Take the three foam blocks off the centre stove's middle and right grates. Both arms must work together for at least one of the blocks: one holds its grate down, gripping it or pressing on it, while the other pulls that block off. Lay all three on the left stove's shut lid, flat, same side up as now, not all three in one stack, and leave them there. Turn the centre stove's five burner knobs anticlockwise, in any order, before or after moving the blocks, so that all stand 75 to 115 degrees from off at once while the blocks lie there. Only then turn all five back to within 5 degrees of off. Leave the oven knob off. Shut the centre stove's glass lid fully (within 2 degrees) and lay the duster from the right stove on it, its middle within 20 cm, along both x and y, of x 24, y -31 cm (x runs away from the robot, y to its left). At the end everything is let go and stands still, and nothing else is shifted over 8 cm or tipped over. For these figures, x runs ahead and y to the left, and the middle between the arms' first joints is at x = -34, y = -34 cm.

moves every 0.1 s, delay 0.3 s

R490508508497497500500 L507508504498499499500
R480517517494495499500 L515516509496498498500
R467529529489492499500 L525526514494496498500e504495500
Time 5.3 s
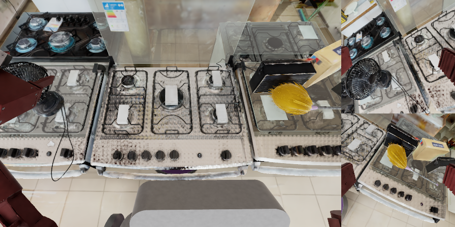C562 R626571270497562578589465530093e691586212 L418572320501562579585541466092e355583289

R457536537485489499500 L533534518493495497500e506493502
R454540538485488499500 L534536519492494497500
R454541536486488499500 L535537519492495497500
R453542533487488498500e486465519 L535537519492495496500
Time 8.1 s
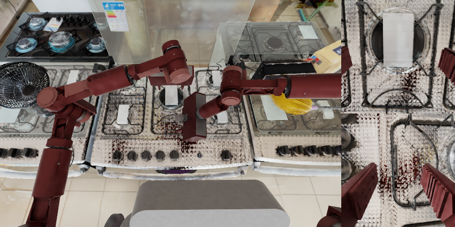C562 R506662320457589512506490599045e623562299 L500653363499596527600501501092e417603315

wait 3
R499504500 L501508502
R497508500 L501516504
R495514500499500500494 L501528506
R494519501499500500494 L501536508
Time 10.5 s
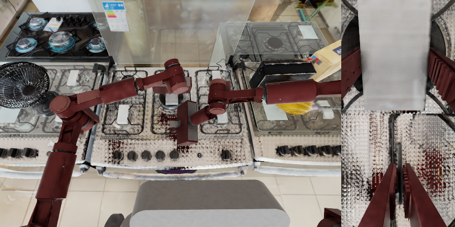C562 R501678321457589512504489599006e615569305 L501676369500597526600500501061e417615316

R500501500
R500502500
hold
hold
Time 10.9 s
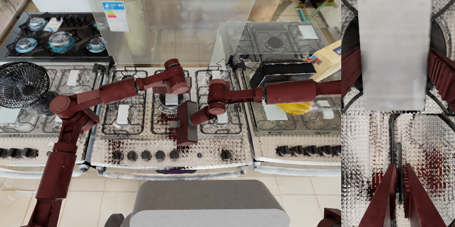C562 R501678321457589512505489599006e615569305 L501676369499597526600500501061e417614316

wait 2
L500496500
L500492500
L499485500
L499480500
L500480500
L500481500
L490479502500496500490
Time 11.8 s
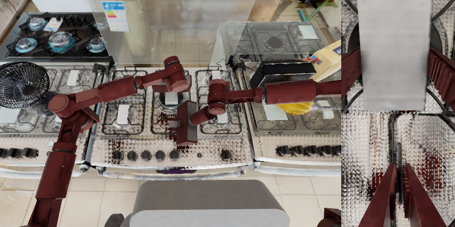C562 R500678321456589513505489599006e614569305 L500670369499597526600500501061e417612316

L481476503500491500490
R500500500500500500514 L462480506500483501490
R500500500500500500510 L447486508500478501490
R500499500501498500518 L439490510500475500490
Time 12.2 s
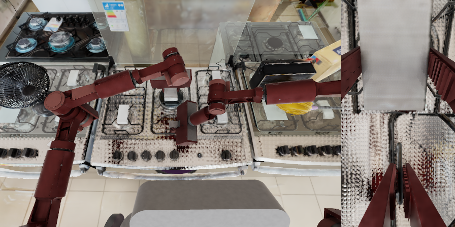C562 R500678321456589513505489599006e614569305 L497662369498597526600500507061e415608315

R500499500501499500513 L437491510500473500490
R504492499500499500505 L436492510500473500490
R507484498 L436492510500474500490
R516477500499505499500 L436493511500474500490
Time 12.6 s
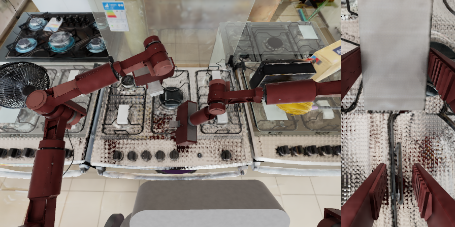C562 R501678321456589512507490599030e615568304 L473658373488597523590500544061e403606315

R524473502498510499500 L437494512499474500490
R532476507497519499509 L437497514499476500490
R538481511495527498509 L438499515500477501490
R542485515494531497511 L439502517500479501490
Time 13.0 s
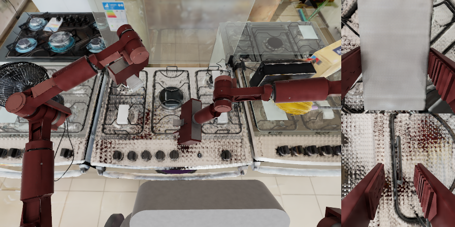C562 R509669321459590514517492598033e621562299 L443655379480597516563500577061e390606312

R544487517494534496508 L439505519500480500490
R545488517494535496510 L439506520500480500490
R545487516493535497508 L440507520500481500490
R545488516493535497511e508487484 L441508521500482500490
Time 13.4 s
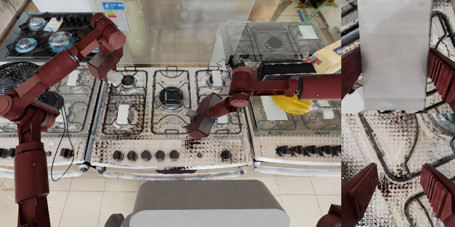C562 R524664325470593521556499583046e626553291 L421655385476597510540501592061e384606310

R544488517493535497509 L441508521500482500490
R544488516493535497511 L448511518500484500490
R544488516493535497508 L455513516500487500490
R535490512495527497506 L466518512499492500490
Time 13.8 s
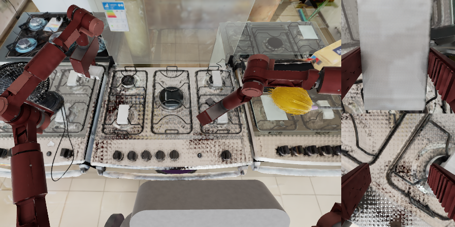C562 R542659332486597522590503543062e628546284 L395658395475597503512500599061e383606310

R526493509496520498500 L476521508499496500490
R513497505498510499500 L485519505
R503499502 L491515503
L496512501
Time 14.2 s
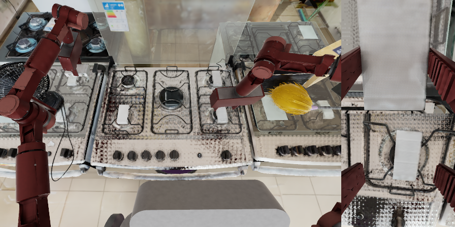C562 R558655338499599517600501500073e629543281 L379665401474597500499500600061e388608312

L499510500
L500506500500500500517
L500501500500500500517
L500500499500500500507
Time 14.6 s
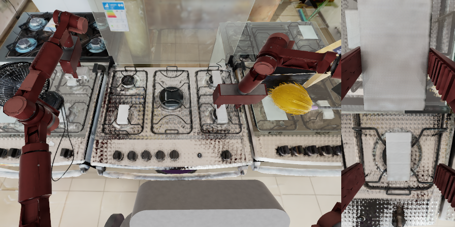C562 R558655338499599517600501499073e629543281 L378670402474597499499500600061e389610312

L500500499
hold
hold
hold
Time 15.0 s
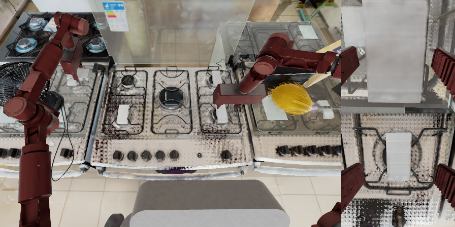C562 R558655338499599517600501499073e629543281 L378670402474597500499500600077e388610312

R500508501 L501493500
R500516501 L502485500
R499525502 L508477498500502501500
R500533504 L514470496501503502500
R500530503 L529475488503508505500
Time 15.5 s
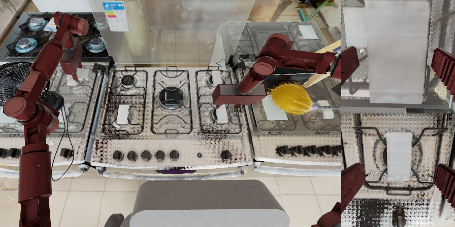C562 R558657338499599517600501499073e628544282 L378668401474597499499501600077e387609312

R500523502 L540481480504513508500
R500518502500500500492 L548485474504517510500
R500516503501500500492 L552487472505519511500
R500512502500500500494 L555488471505519511500
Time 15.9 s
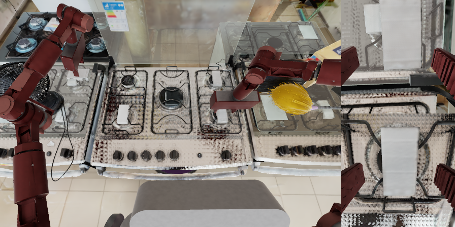C562 R558669340499599517600501499073e626547287 L390658396468595506510498599077e383606310

R501509501 L555488471505519511500
R501505500500500500470 L556488472505519511500
R500501500500500500470 L557487472505519512500
R500498500500500500488 L557487472505519512500
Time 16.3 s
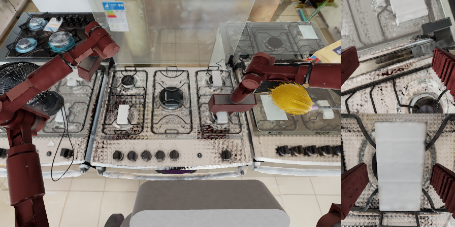C562 R558674340499599517600501499064e625549289 L413653384457587523538495592077e379606309

R500496500500500500489 L557488472505519511500
R500494500500500500489 L557490472505520509500
R500494500 L559491472505520508500
R500488500 L560493473504520506500
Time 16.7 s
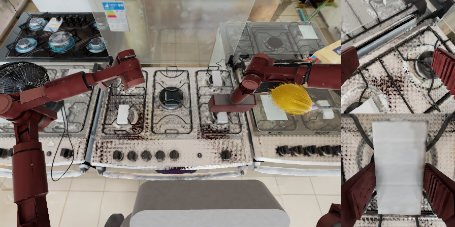C562 R558675340499599517600501499046e625549289 L436648372452577541562497578077e388603311

R500482501 L560495474504521504500
R500474501 L560498475503521503500
R500468500 L561499475503521502500
R499480500 L562499475503522501500
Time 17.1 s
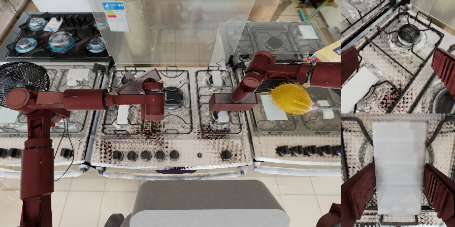C562 R558670340499599517600501499046e625548287 L461645360460570560583499556077e401600314

R500494500 L562499475503522501500
L562500475502522501500
L562500474502522501500
L548499479502517500500e524504499
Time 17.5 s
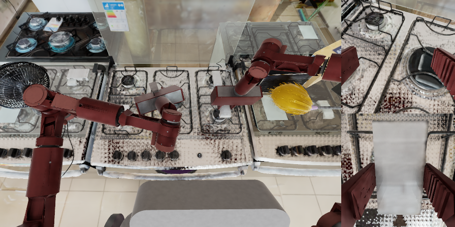C562 R558661341499598518600501499046e627545284 L487645350480566572596499528077e413598315

L535500485502512500500e518506499
L518501493501506500500
L505500497
hold
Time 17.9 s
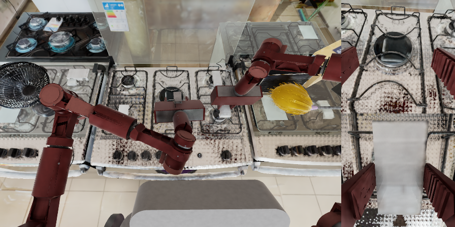C562 R558661341499598518600501499046e627545284 L508644342499564577600499502077e422598314

hold
R487499505
R474497509
R456494515
R444493519
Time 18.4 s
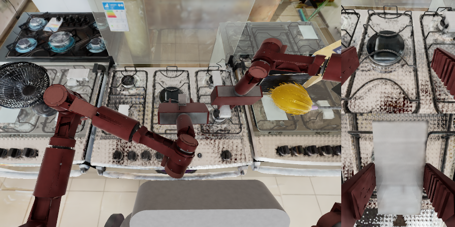C562 R557661341500599517600500499046e624546285 L509644341500564577600500500077e424598314

R438494519
R439494519
R439494519
R439494519
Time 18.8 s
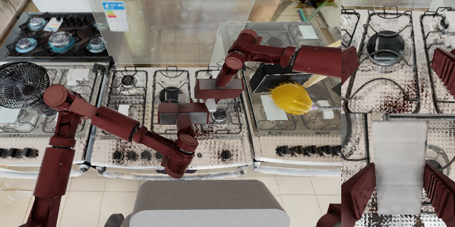C562 R536658349499598517600501499046e608549291 L509644341500564577600500500077e424598314

R451495515
R464497510e471522510
R482499504e487515507
R495501501
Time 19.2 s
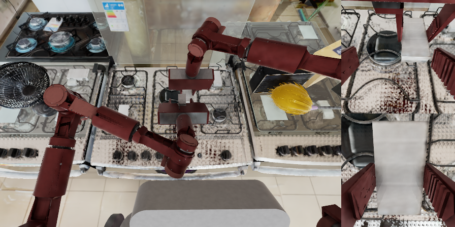C562 R512655357499598517600501499046e589556297 L509644341500564577600500500077e424598314

hold
hold
L499505504
L498510508
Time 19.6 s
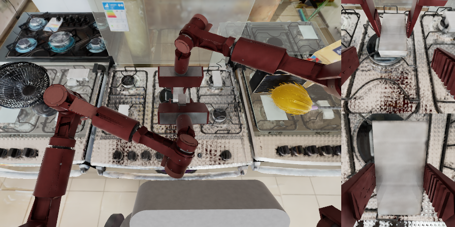C562 R507654358498599517600502499046e584560299 L509644341500564577600500500077e423599314

L497516513
L495520517
L496518516500500500490
L498514514500500500490
L500510510500500500491
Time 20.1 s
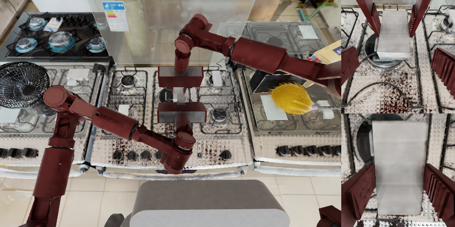C562 R507654358499599517600502499046e584560299 L508650346500564577600500500077e421601315

L500507508500500500494e499510501
L500503504500500500469e500509501
L500502501499500500470
L500501500500500500488
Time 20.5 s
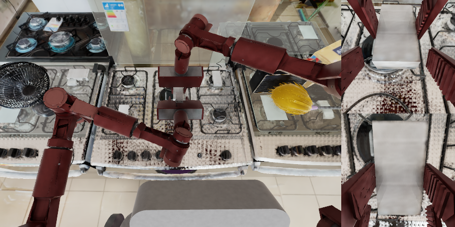C562 R507654358498599517600502499046e584560299 L508655350500564577600500500056e419604315

L500500500500500500490
L500500500500500500490
L500500500500500500490
hold
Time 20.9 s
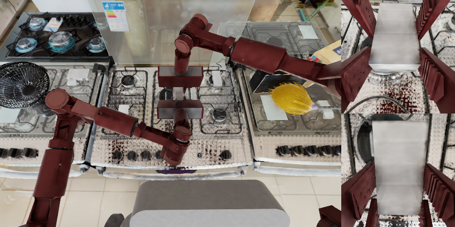C562 R507654358498599517600502499046e584560299 L508655351500564577600500500046e419606315

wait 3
R500499500501500500529
R500499501501500500529
R500496503500500500513
R500491505
R501486509e502506504 L500501496
R503482512e503507505 L501502493
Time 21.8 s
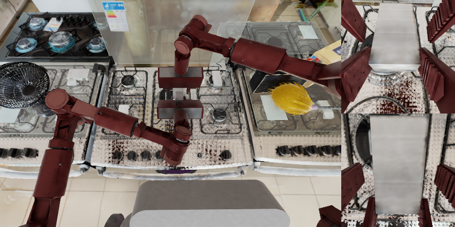C562 R507654359499599517600501499074e584561299 L508655351500564577600500500046e419606315

R518488518 L488502495500495500490
R532495523 L475501498500490500490
R546502527 L458499507500484501490e489510501
R555507530 L444497515500479500490e482512501
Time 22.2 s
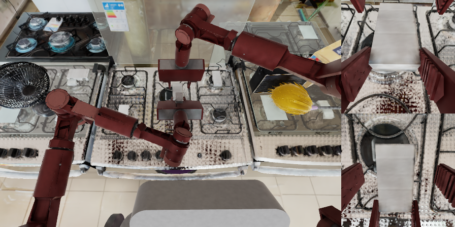C562 R512648364498599517600502499074e588562301 L504655349496563577600500505046e418607315

R559509532 L438497518499477500490
R559509531 L438497518499476500490
R559509531 L438498517500476500490
R559508531 L438499517500476500490
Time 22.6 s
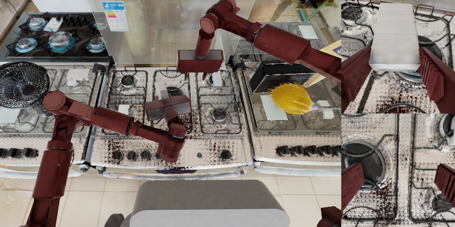C562 R532650375499599517600501499074e599564303 L484654354476564573595500531046e413609316

R546506524 L438501518500476500490
R534505518 L439502519500475500490
R517503510 L440504519500474500490
R504501502 L440506519499474500490e483492497
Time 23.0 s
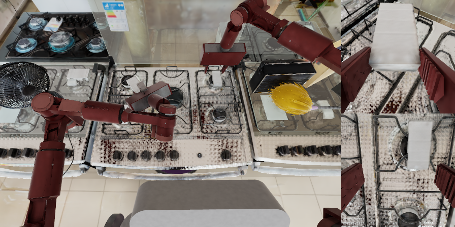C562 R556653387499599517600501498074e611567304 L458654362452564561578499562046e404611315

L439507519499475500490e484490497
L439505520500475501490
L440506519500474500490
L441508518500474500490
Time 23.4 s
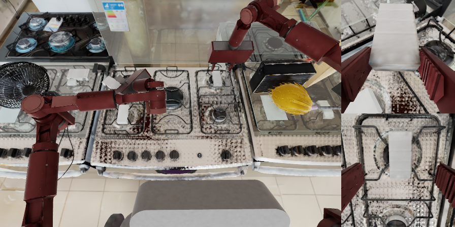C562 R559654389500599517600501499074e614569305 L433657370434564538550500587046e397611314

L445510517500476500490
L449511515500479500490e501498500
L459515511500486500490e499499500
L468519508500491500490
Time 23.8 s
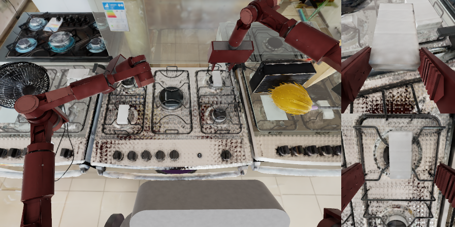C562 R559654389499599517600501499074e614569305 L405660379424564508511500599046e394611313

L480516504500496500490
L488514501
L495511500
L498510500
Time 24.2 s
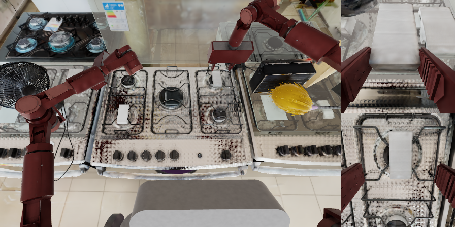C562 R559654389499599517600501499074e614569305 L394666382424564500499499600046e393612313

L500505500500500500517
L500501500500500500517
L500500500500500500507
hold
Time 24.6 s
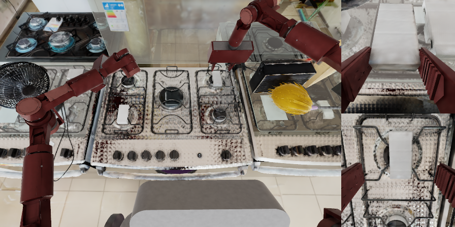C562 R559654389499599517600501499074e614569305 L393669382424565500499500600058e392614313

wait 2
R501508502 L505494500
R501516504 L509488500
R501527505500499499500 L519480499500503500500
R502535507 L527474497500506500500
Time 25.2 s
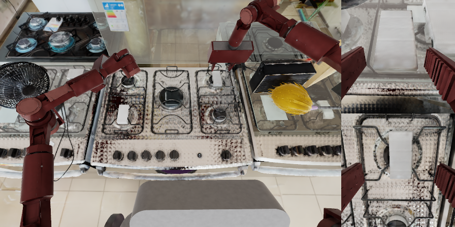C562 R559655390499598517600501499074e614570305 L393669382423564500499500600061e393613313

R502532506 L541475491500514499500
R501525504 L550478486499521498500
R501519503499500500491 L555479483499525497508
R501517503499500500491 L558480481499527497508e498478498
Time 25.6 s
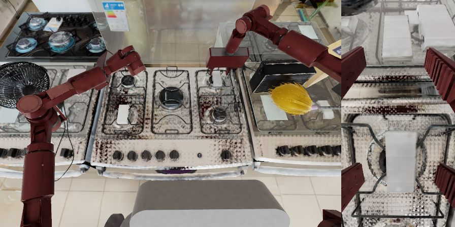C562 R560668392500599517600501499074e613575308 L405660380424565508510500600061e395609314

R500513502500500500493 L559480480499528498506e502477499
R500510501500500500495 L559480481499528498500
R500505501500500500469 L560483480500527498500
R500501500500500500470 L560486479500525498500
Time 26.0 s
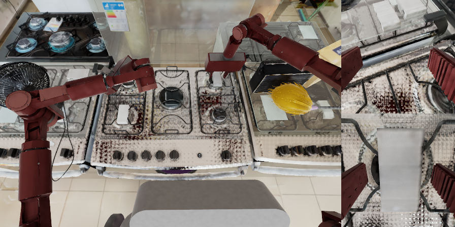C562 R560674394499599517600501499064e612579309 L429652372435568534547501588071e395603313

R500495500500500500488 L561490478501524499500
R500492500500500500489 L561492477501524500500
R501487500500500500489 L562496476502524500500
R500480501500500500489 L562498476503522500500
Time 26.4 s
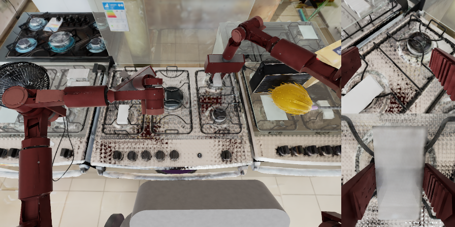C562 R560675394499599517600501499044e612579310 L454646363453569555576500565072e400598313

R500480500 L562499475502522501500
R500482500 L562499475502522501500
R492479495 L562500475503522501500
R484476490 L562500474503522501500
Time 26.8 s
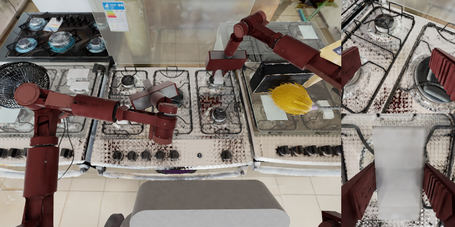C562 R560669394500599517600500499044e612577309 L481645353474567569593499536072e410595314

R469482480 L549499479502517501500e524504499
R458489471 L536500485501512501500e518506500
R451492466 L518501492500506500500
R449493466 L505500498
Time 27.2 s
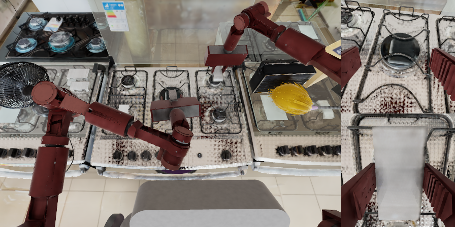C562 R554660390500599517600500499044e609572307 L505644343496564577600499506072e420594314

R448494465
R448494465
R448494465
R448495465
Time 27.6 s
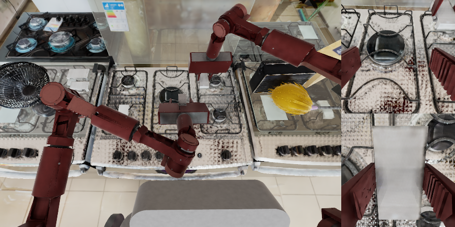C562 R530657373500599517600500499044e598566304 L509645341499564577600500501072e424595314

R458496472e477502498
R469497479e484505500
R486499490
R496500497 Le501505501
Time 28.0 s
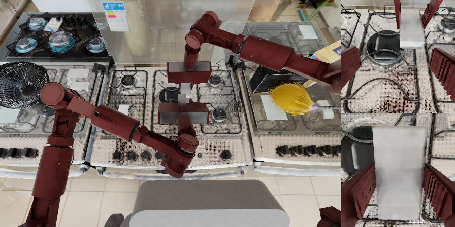C562 R511655361499599517600501500044e589564302 L509645341499564577600500501072e424595314

Le501505501
hold
hold
hold
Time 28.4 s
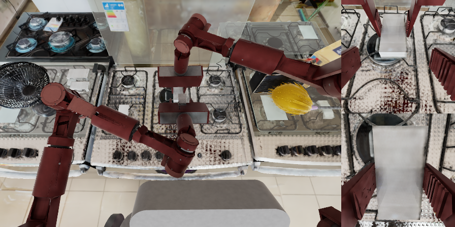C562 R507655359499599517600501501044e586565302 L509644341499564577600500501072e424596314

L499504505
L498509510
L496515516
L495519521
L496518519500500500494
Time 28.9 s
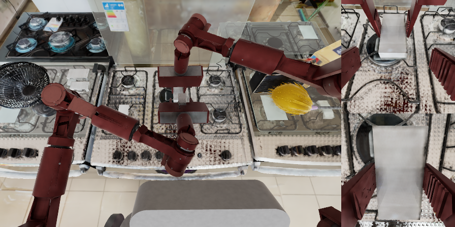C562 R507655359499599517600501500044e586565302 L509646343500564577600499501072e423597314

L498515516500500500494
L500510512500500500492
L500507509500500500493
L500503504500500500468e500509501
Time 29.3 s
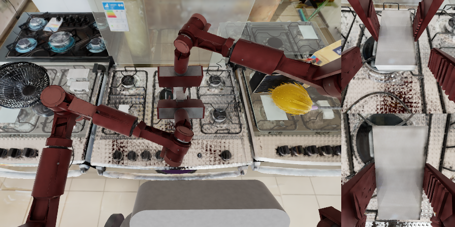C562 R507655359499599517600501500044e586565302 L508653351500564577600499501066e420601315

L500501501500500500470e500507501
L500501500500500500488
L499500500500500500490
L500500500500500500490
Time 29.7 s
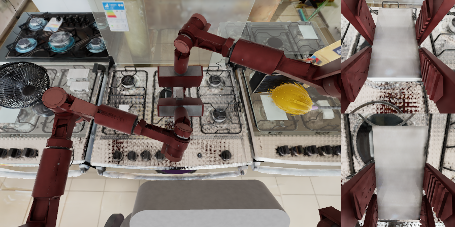C562 R507655359499599517600501500044e586565302 L508655353500564577600499501044e419603315

L500500500500500500490
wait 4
R500499500500500500530
R500500500500500500530
R500496503500500500514
R500491505
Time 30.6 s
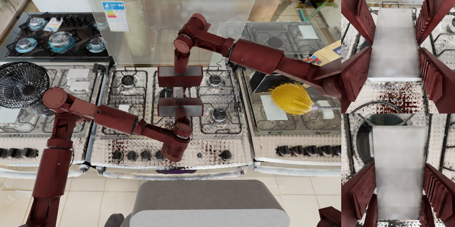C562 R507655359499599517600501500059e586565302 L508655353500564577600500501044e419603315

R500486508 L500501497
R500483509e499504502 L500502493
R500485508e500505503 L488502492500495500490
R499489506 L476501493500491500490
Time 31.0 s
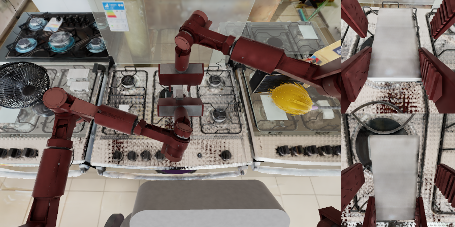C562 R508652361500599517600500499073e585565302 L508655353500564577600500501044e419604315

R500494503 L458499498500484500490
R500496501 L442498503500478500490e485512501
R500497500 L437497505500477501490e482514501
L437498504499476501490
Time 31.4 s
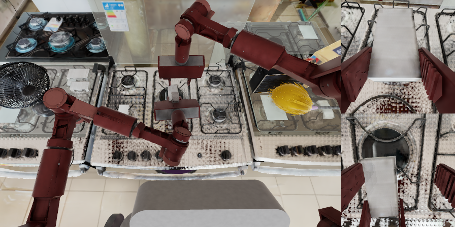C562 R508647364499599517600501499073e585566302 L498655350489564576599499515044e417605315

R500498500 L437498505499476500490
R500498500e503505503 L437499506500476500490
R500498499e504505504 L437501507500476500490
R500498498 L438503507500475500490e474495497
